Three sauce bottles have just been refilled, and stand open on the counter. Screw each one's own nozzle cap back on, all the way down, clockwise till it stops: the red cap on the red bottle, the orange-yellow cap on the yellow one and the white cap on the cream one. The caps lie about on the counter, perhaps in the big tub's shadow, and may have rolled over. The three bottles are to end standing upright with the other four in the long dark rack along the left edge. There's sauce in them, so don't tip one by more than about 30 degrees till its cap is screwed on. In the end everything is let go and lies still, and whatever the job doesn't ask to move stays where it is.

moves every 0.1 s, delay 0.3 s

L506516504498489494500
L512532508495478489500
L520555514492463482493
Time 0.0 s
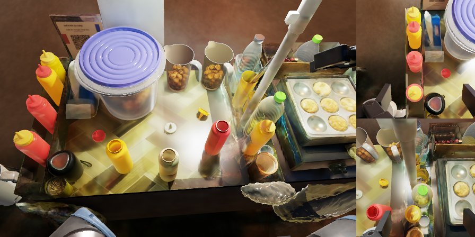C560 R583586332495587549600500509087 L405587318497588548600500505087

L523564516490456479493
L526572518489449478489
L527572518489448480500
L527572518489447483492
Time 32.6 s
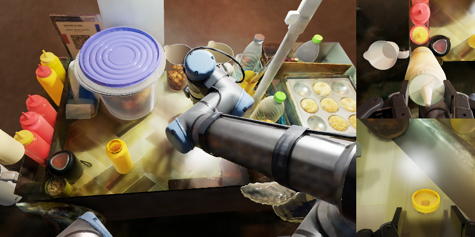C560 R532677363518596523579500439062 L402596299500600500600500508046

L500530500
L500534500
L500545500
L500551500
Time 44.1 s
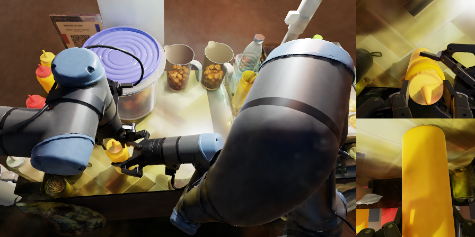C560 R459666311411545509490500400059 L462648311500600500600500506045

L500503500499532500490
L500502499499532500490
L499501499500532500490
L499501499500532500490
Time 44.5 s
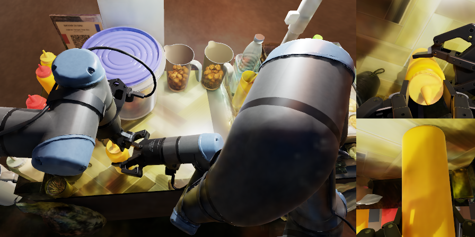C560 R459667311411546509490500400059 L463649311500600500594500467045

L499502499500545500490
L499503499500554500490
L499503499500539500490
L499502499499531500490
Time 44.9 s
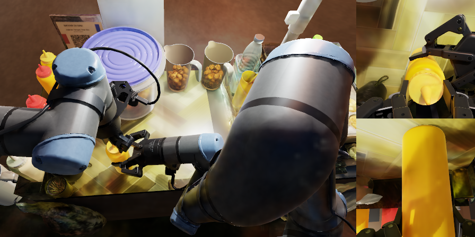C560 R459667311411545509490500400058 L463649311500600500575500434045

L499504500500548500490
L499502499499535501490
L499504500499550501490
L499503499499538501490
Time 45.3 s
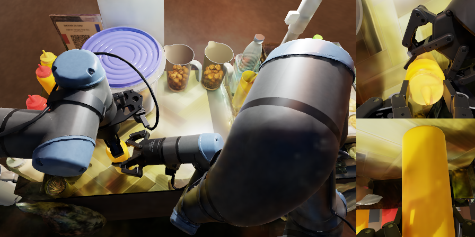C560 R459667311411545509490500400058 L463649311501600501550500414045

L499504499499549500490
L500500500500500500490
L500500500
L500498500500488500490
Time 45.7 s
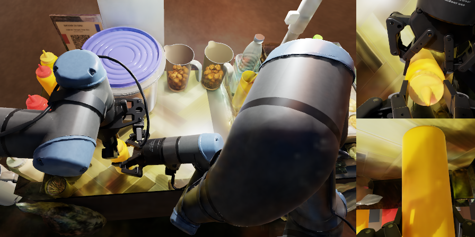C560 R459667311411545509490500400058 L463649311500600500515500401046

hold
hold
hold
hold
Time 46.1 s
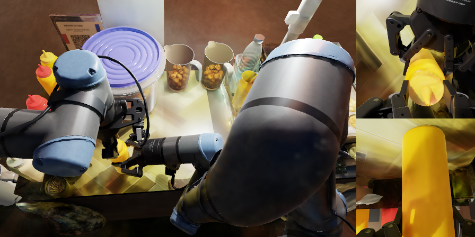C560 R459666311411545509490500400058 L463649311500600500515500401045

L500499500500497500490
L500500500500495500490
L500500500500507500490
L500501500500521500490
L500502500500532500490
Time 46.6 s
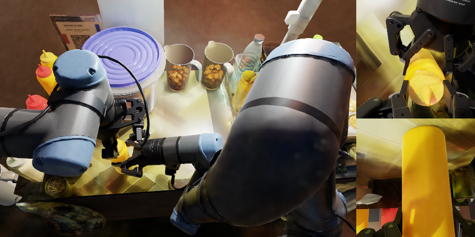C560 R459666311411545509490500400058 L463649311500600500517500401045

L500502500500532500490
L500500500500500500490
L500500500500500500490
L500499500500495500490
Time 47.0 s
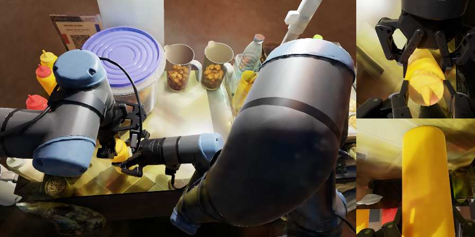C560 R459667311411546509490500401059 L463649311500600500492500400046

L500499500500509500490
hold
hold
L500499500500507500490
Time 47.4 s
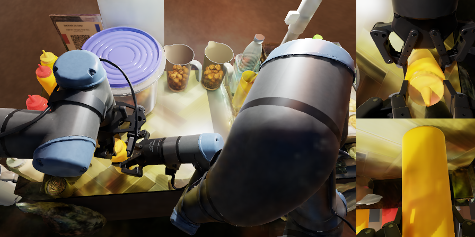C560 R459667311411545509490500401058 L463649311500600500488500401046

L500499500500513500490
L500499500500511500490
L500500500500505500490
R500500500500500500530 L500499501
R501500500500500500530
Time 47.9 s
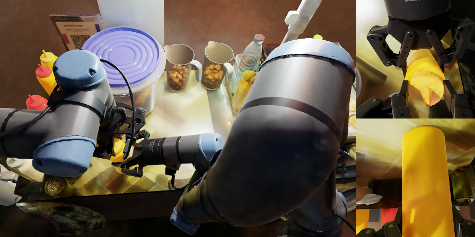C560 R459666311411545509490500400058 L463649311500600500477500403046

R511494499500500500530 L499482501
R522488498500500500520 L499466501
R533482498500500500508 L489448507501491500490
R537480498 L479444512502483499490
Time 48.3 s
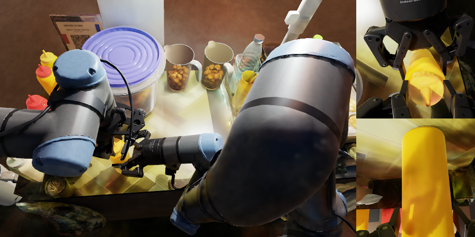C560 R459666311411546509490500400073 L463649311500600500476500403046

R534482498 L460448523503467498490
R528484498 L449457529504458497490
R514492499 L445461537502447495490
R506496500 L449458540501444493490
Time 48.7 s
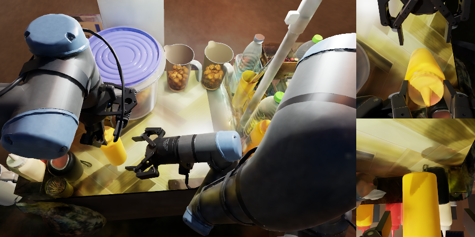C560 R470661310412546509490500400088 L458632313501600501490501401046

L457452544498441491490
L461450544497441491490
L457452544495442495490
L451457541494443499490
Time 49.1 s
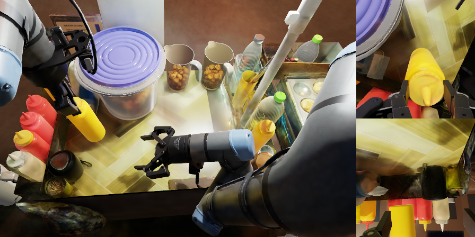C560 R476658309411546509490500400088 L440616326505600505551502414046

L443468539493449504490
L440475537494455506490
L442489536496470506490
L445496535498481504490
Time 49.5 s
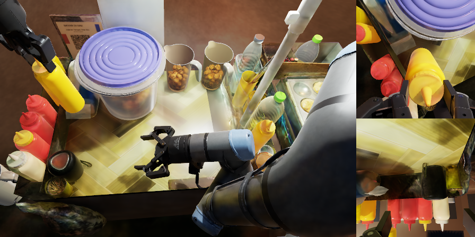C560 R476658309411546509490500400088 L424600342507600504595494470046

L457504530499492501490
L464504525499497500490
L481504513
L491501506
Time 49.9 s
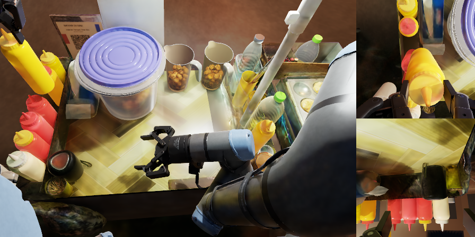C560 R476658309411546509490500400088 L402596356500600500600500507046

hold
hold
hold
hold
